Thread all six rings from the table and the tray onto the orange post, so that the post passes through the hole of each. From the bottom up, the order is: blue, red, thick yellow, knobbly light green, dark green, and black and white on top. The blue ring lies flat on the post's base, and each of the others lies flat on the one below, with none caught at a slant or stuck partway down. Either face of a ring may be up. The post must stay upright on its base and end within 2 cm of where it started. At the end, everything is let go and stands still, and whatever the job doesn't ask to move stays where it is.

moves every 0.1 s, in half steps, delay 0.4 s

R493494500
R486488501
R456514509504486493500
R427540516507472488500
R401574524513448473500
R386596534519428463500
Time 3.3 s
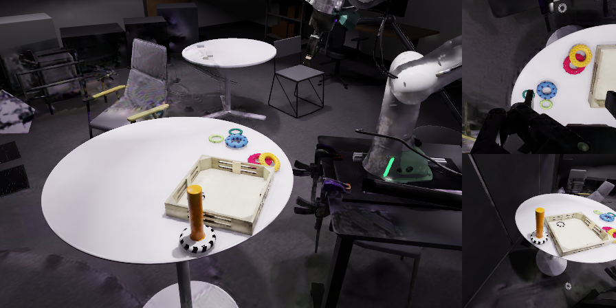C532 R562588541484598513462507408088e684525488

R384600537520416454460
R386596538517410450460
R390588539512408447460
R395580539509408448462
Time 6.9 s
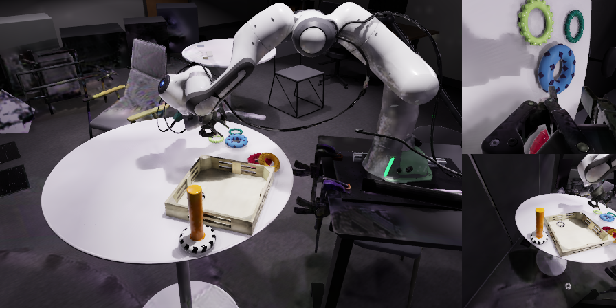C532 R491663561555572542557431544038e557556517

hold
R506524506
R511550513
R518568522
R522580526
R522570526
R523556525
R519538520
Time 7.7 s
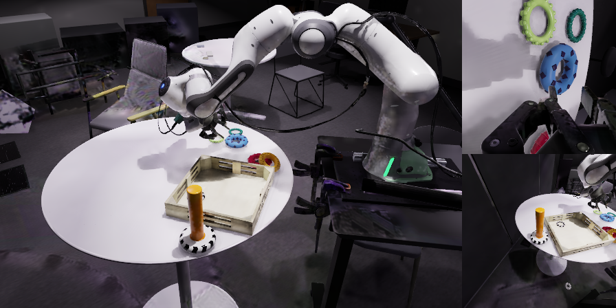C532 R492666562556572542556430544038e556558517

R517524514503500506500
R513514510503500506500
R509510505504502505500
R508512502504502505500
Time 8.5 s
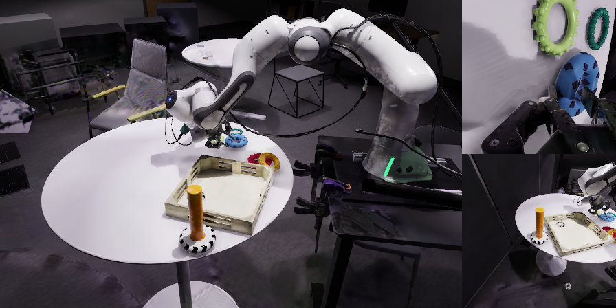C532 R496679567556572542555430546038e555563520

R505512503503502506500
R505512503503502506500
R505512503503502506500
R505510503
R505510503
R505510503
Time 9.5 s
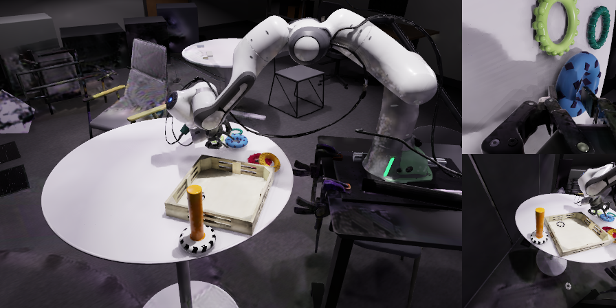C532 R496679567556572542556430544038e555563520

R505510503501500503471
R505510503501500503471
R505510503502500501474
R506506501502500501481
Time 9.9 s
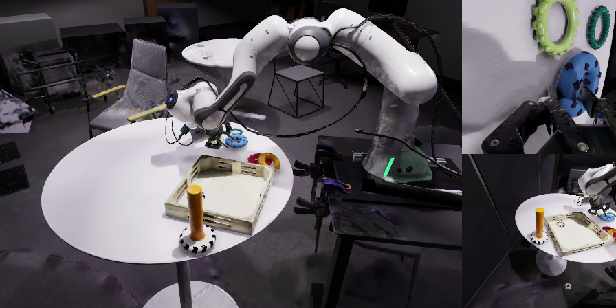C532 R496679567556572542556430544038e555562520

R505504499502500501481
R505504499502500501481
R505504499
R505504499
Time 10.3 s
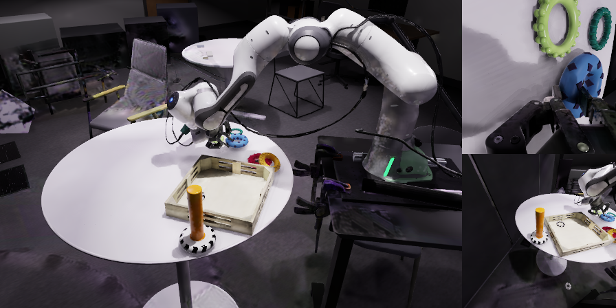C532 R496680567555572542557431544028e555562520

R505504499
R505504499
R502478492
R497450485
R490418448498506503490
R485386413498514508490
R482378366495528513490
R483382332491540516490
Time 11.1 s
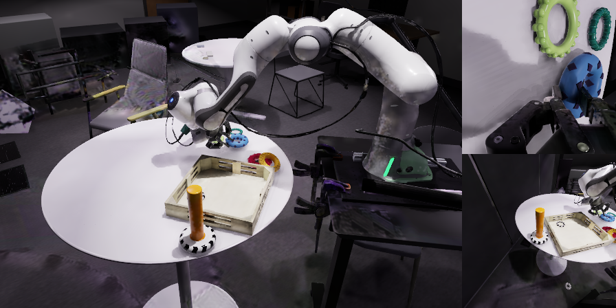C532 R496680567555572542557431544028e556561520

R486390315490554517490
R487400313487562518490
R484404318487572515490
R480402322485578514490
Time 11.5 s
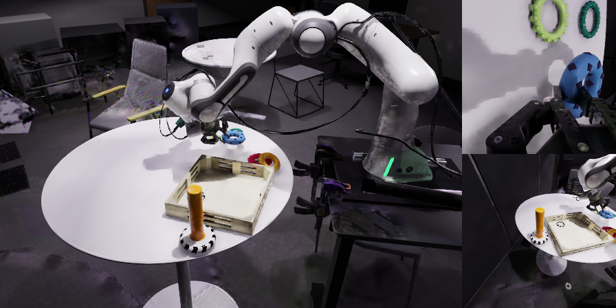C532 R491667553552577537566436539028e557555516

R475400322483584509490
R471398322483588506490
R470396319480588498490
R470394319479588493490
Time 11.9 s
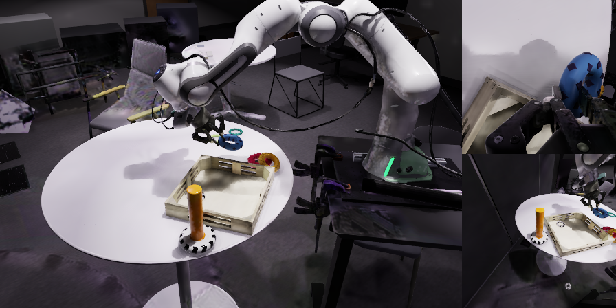C532 R488657529552583519581445519028e560549512

R468396318478586485490
R468396318479582481490
R469402316478576474490
R470406315477570471490
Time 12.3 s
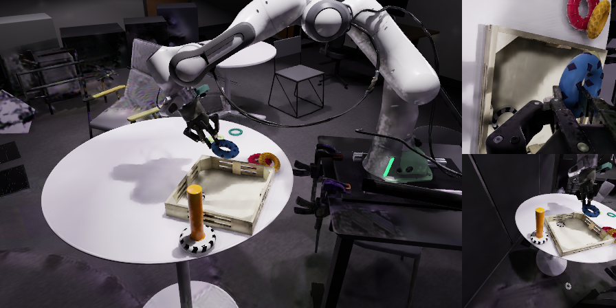C532 R483645500549586486584449480028e561546511

R470418319477560471490
R468432323479550472490
R466454338482540476490
R464470353484530479490
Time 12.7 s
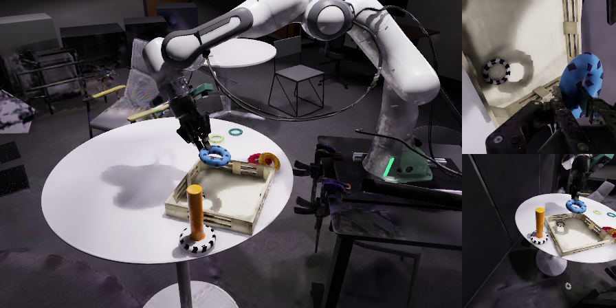C532 R478635477545581461567441454028e561545510

R467488380486520485490
R471498402485514489490
R475498431487508495490
R479494451488504498490
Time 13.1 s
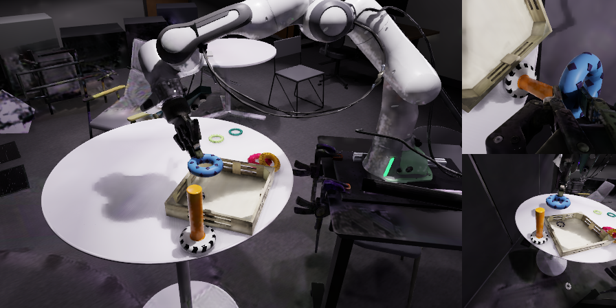C532 R475628453542572445544431443028e560547506

R484484468489502499490
R486474476489500499490
R490470478489500499490
R491468479489500499490
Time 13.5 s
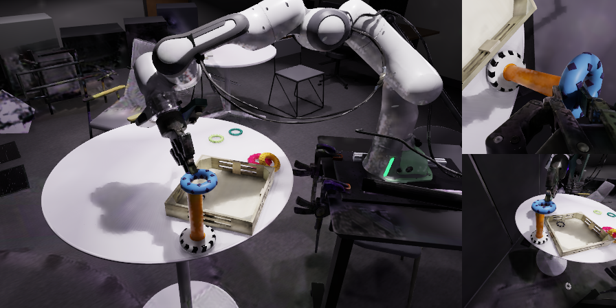C532 R472632441541569440536428441028e558552503

R494470478489498499490
R494470478489498499490
R496474484491498499490
R499482490494498499490
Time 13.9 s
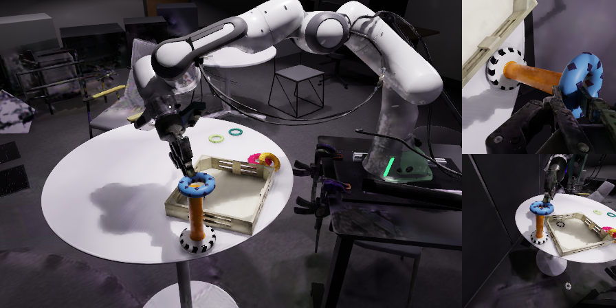C532 R471633440540569439535427441028e557553503

R500490496
hold
hold
hold
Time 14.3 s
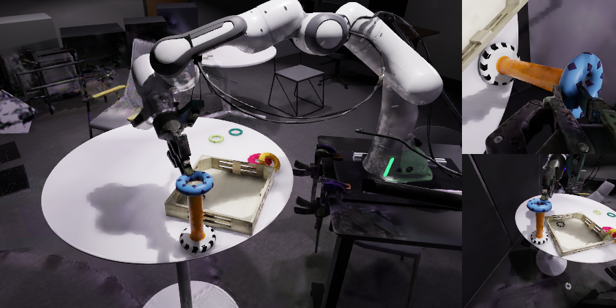C532 R470630437540566437535425444028e557554502

hold
hold
hold
R497502510
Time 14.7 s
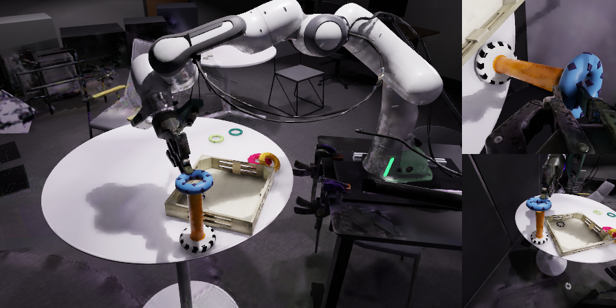C532 R470629437541565436535424445028e556555502

R493504521
R493512521
R494522519
R497530514
R499534511
R497534510
R495534509
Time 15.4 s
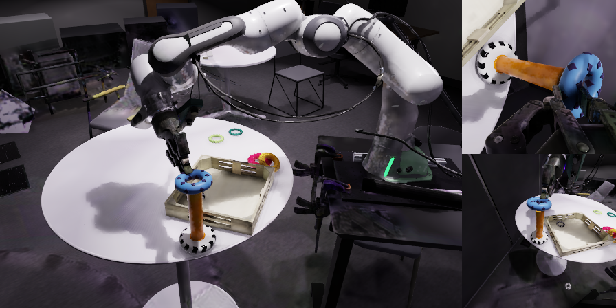C532 R469630438541565436535424445028e556556503

R493536508501498505490
R491540508503498506490
R489556507503498506490
R489572507503498506490
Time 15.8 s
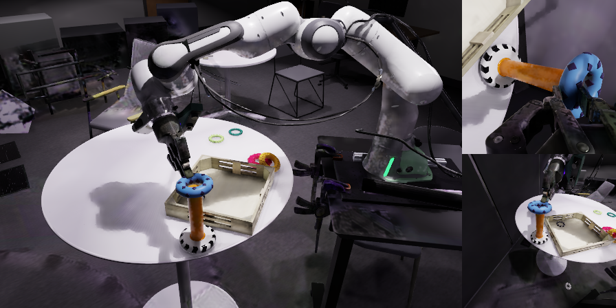C532 R470634438542564436533423445028e555558503

R489588507506496510490
R489598507507496511490
R491600508513496514490
R491598511517496514490
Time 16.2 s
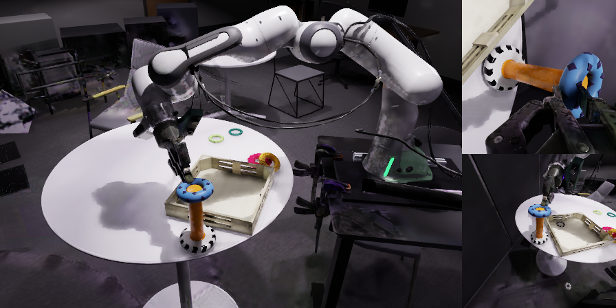C532 R470638438542564435532423445028e554561503

R493594512521494516490
R497590514521494516490
R498582515517494514490
R502574517514494512490
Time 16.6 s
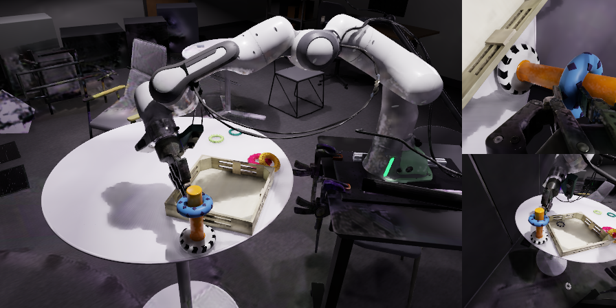C532 R469651438541565436533424444028e553566502

R504558521510494510490
R504546521508494509490
R501530522509494508490
R500518523509494508490
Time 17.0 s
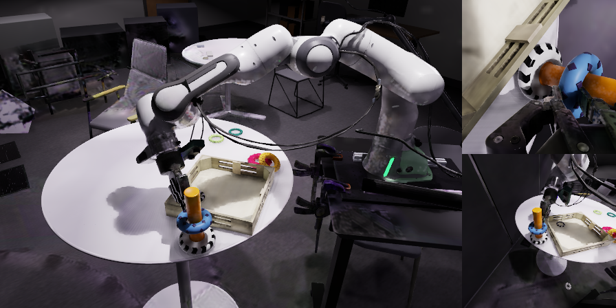C532 R468662437538570440535429439028e552569500

R499510522509494508514
R498508524507494508508
R499506522507494508508
R499506522507494508500
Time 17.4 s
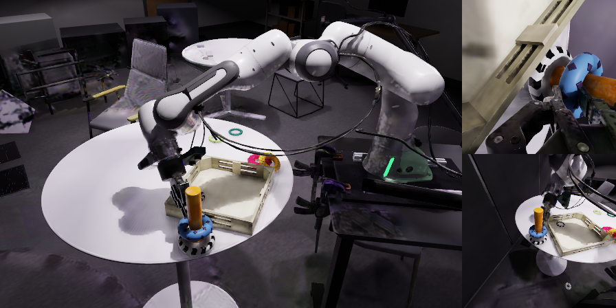C532 R469667437537571441536430439028e552571499

R499506522508494507500
R499506522508494507500
R499506522508494507500
R499506518508496507500
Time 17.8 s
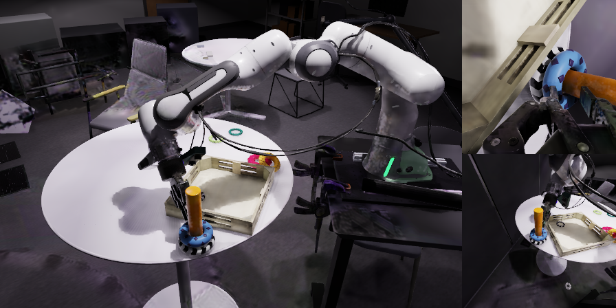C532 R469667437537571441536430439035e552571499

R501502510504496505500
R504500505
R508500502
R507502500
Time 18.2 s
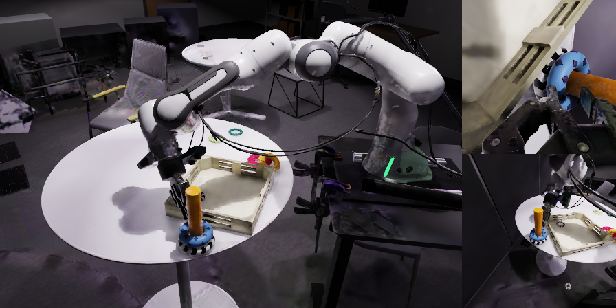C532 R468668439537573443539432438035e552571499

R507502500
R504500500
hold
hold
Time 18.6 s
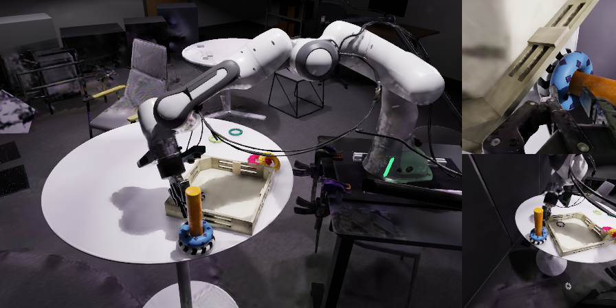C532 R468668440536574444540433438035e552570499

hold
hold
hold
hold
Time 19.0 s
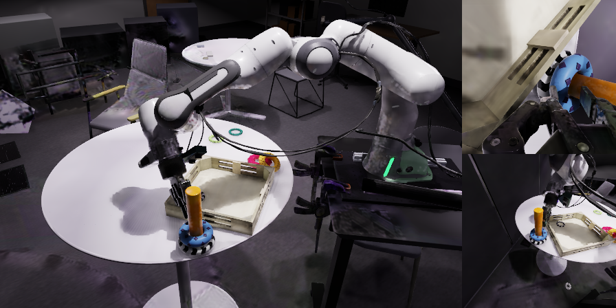C532 R469668440537574444540433437035e552569499

R491482516
R485464535
R491448576
R502436609498496499500
R535448644499492497500
R564462661499488497500
R588478668500484496500
R602486664500480496500
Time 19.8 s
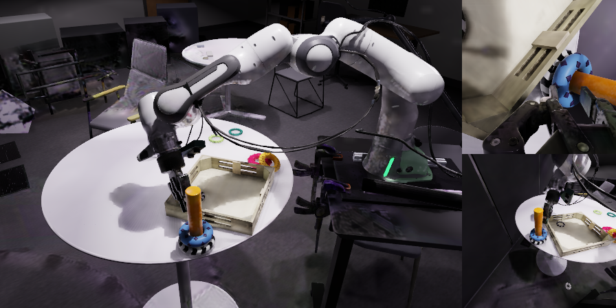C532 R467664446535575444541434437035e553567502

R607488660498476496500
R604488656498476496500
R601486654498476496500
R596486654498476496500
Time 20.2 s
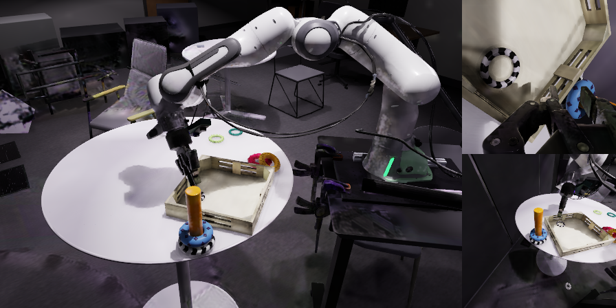C532 R472660471537576447544435438035e556558511

R594486653497476498500
R591486651497476498500
R587486646497478498500
R581486641497480498500
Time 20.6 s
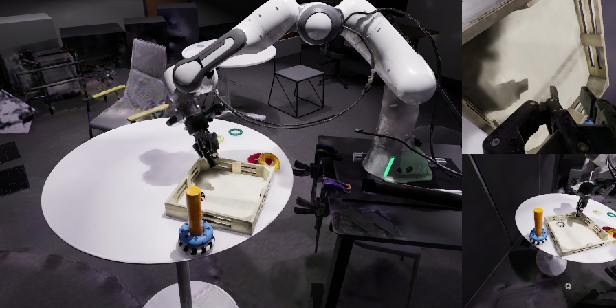C532 R487660498544576452550435443035e560550520

R571494621497484498500
R562500605497486498500
R551516573497490498500
R540530546497492498500
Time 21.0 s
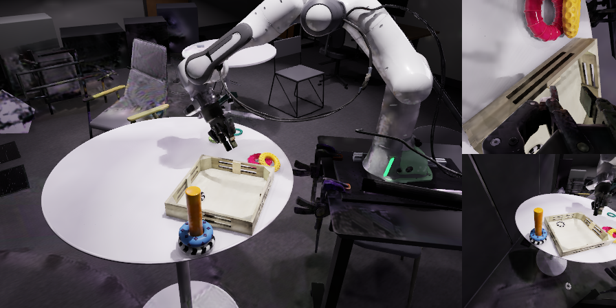C532 R500659524550575457556434450035e565545528

R524532518497494498500
R508532502
R495526497
R488520498
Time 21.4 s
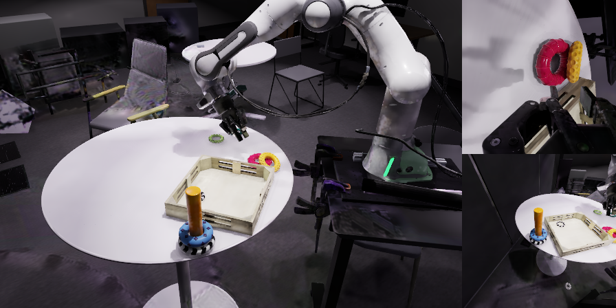C532 R512661542553574459558433454035e568544533

R485516498
R483514497
R483514497
R483514497
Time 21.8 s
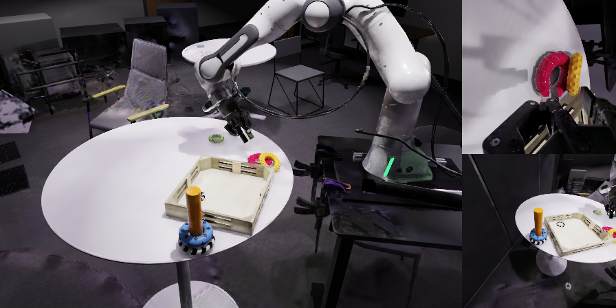C532 R515663543554573459558432455035e568544534

R485512498
R485508498
R486504501
R490502501
R495498501
hold
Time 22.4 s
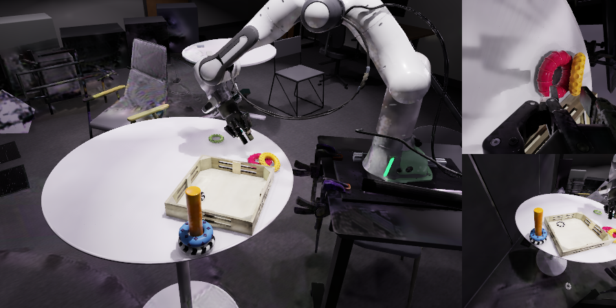C532 R514665543554574459559432455035e568544534

R502496501
R504496500
R505496499
R505496499
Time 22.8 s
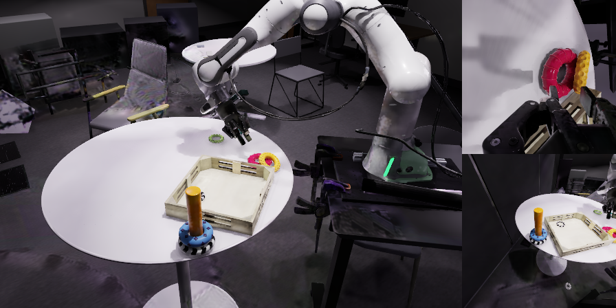C532 R513665543553574460559433455035e567546534

R503496499
hold
hold
hold
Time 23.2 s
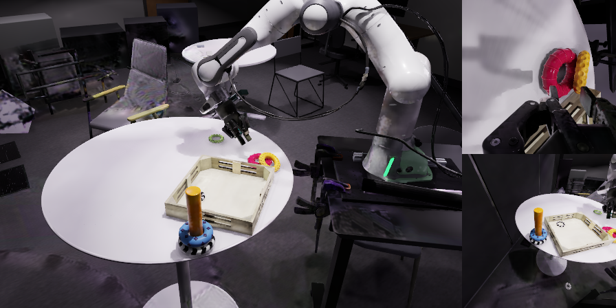C532 R513665543554574459559433456035e567546535

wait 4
R506522494
R511546488
R519564483
R524578479
R526570478
R526558478
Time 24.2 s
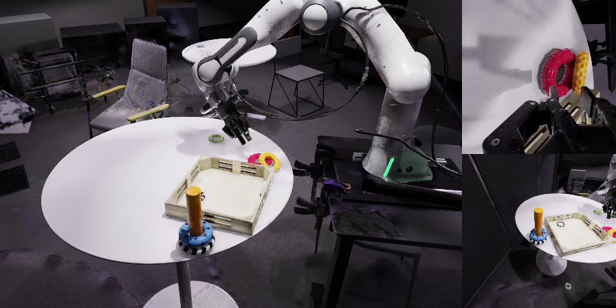C532 R513665543554573459559432456035e567546535

R522540482
R519526488
R514518492
R509514496
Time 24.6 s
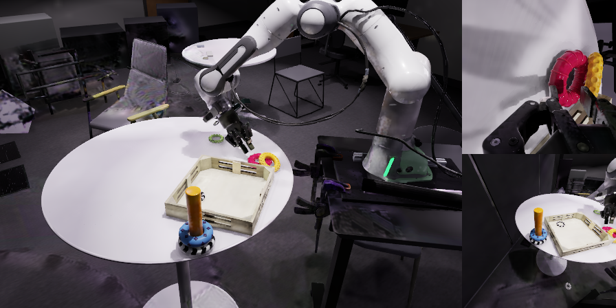C532 R516674540555572458558431456035e565549535

R506516497
R506520497
R506520497
R505518496
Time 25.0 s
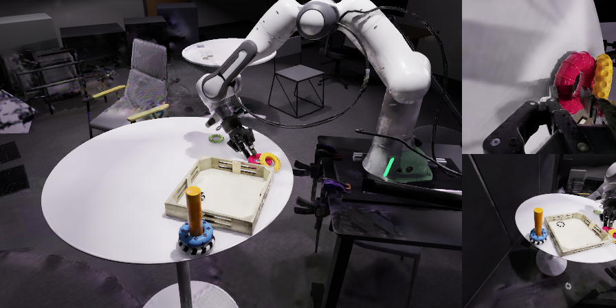C532 R518678538555572458558431456035e565550535

R504516498
R504514498
R504512498
R504512498
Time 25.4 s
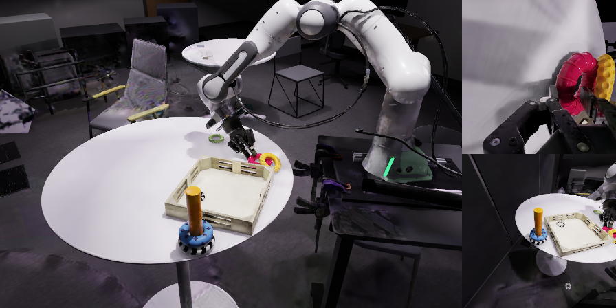C532 R518679538555572458558431456035e565550535

R504510498
R504510498
R504510498
R504510498
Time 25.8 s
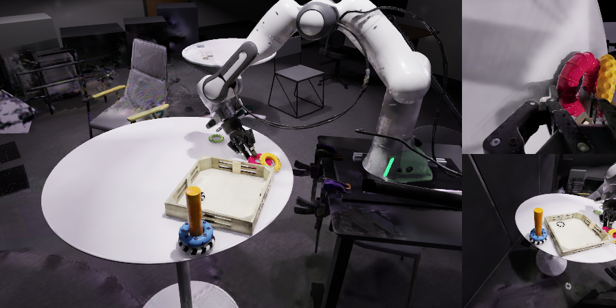C532 R518679538555573458558431456035e565550535

R504510498
R504510498
R504510498
R504510498
R504510498502500501472
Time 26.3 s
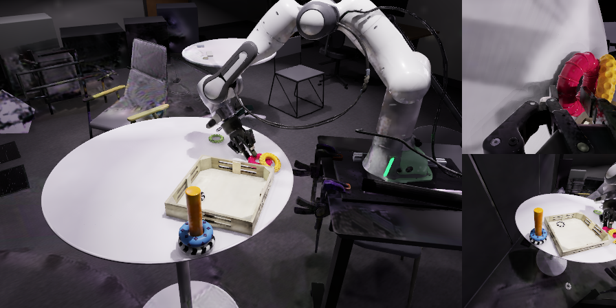C532 R518679538554573459558432456035e565550535

R504510498502500501472
R504508498502500501474
R503502499502500501480
R503502499502500501480
R503502499502500501480
R503502499
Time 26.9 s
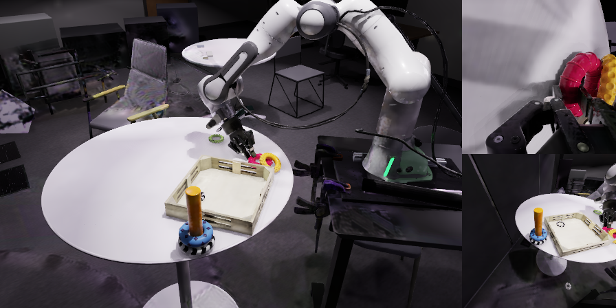C532 R518680538554573459558432455027e565550535

R503502499
R503502499
hold
R489496512
R474490525
R458490541
R443490555
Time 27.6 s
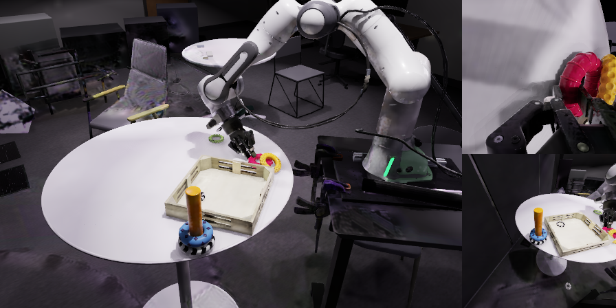C532 R518680538554574459559432455027e565549535

R440490560
R442492561
R455476550497500494490
R466458538495500493490
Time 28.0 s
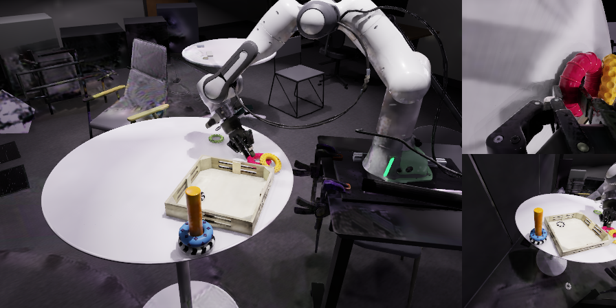C532 R515679540552575460560434454027e565551536

R472430512495500493490
R475404491497500494490
R468382443497506494490
R461364399496510495490
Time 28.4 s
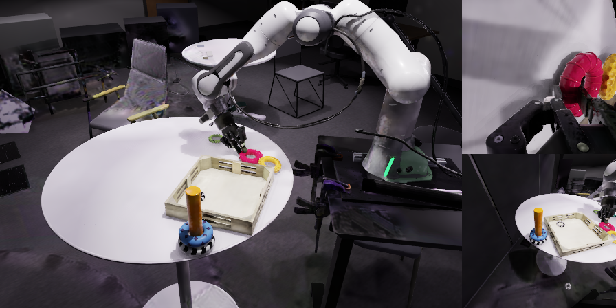C532 R509678546552576460560435454027e563555537

R453358360495516497490
R454358338493522496490
R460368328492526493490
R465378328492528493490
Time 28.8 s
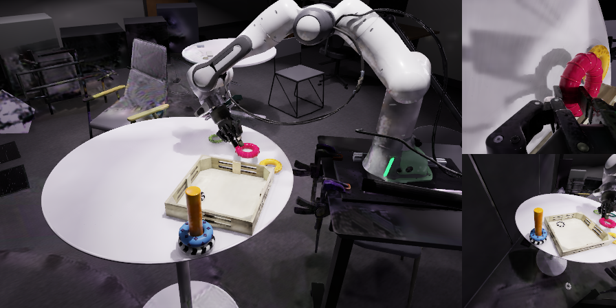C532 R505670544552576460559434453027e564553536

R464386330491530492490
R460394332490532494490
R456400332490534494490
R453404333490534494490
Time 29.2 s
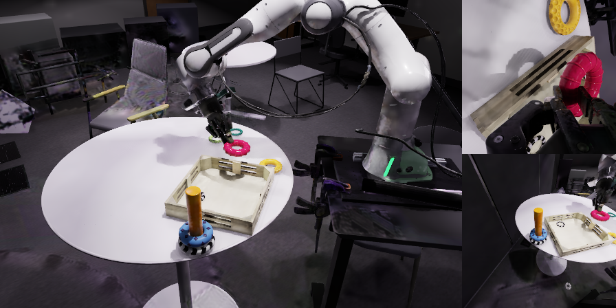C532 R495653520547576454554435448027e565545529

R452406330490532494490
R449410328488532493490
R449418331488528493490
R447426334488524493490
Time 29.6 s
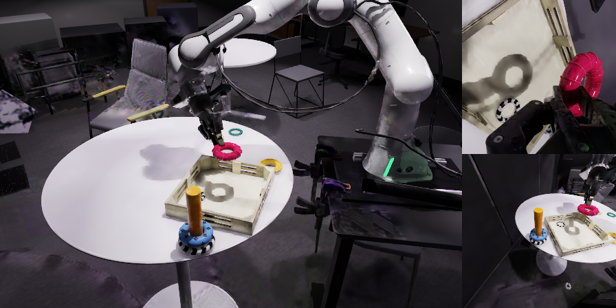C532 R488641493541573446544432442027e567539521

R449442351490520494490
R448454365490516494490
R451474392489510496490
R453490413489508496490
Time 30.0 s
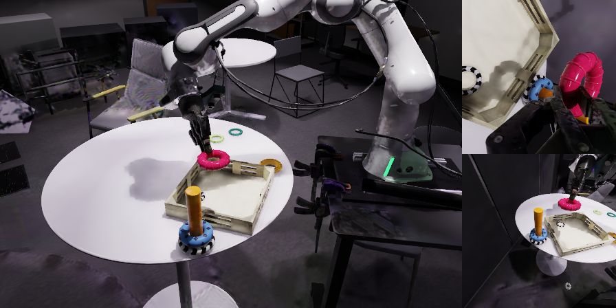C532 R480632466533571438533429437027e568536514

R457500443489504496490
R464502463489504496490
R468492479488502498490
R475482488489502499490
